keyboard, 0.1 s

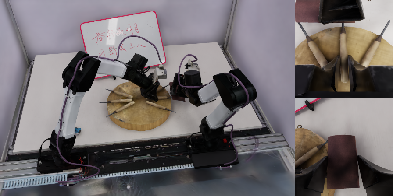R 148 969 1075, -22 41 89, 95 30 10, 66. L 41 977 1030, 77 64 5, 8 -2 -100, 15. Camera 1041, 0 69 72, 100 0 0

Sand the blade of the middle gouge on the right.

R> d3 f3 s9 k2 l1 x20 L> x15
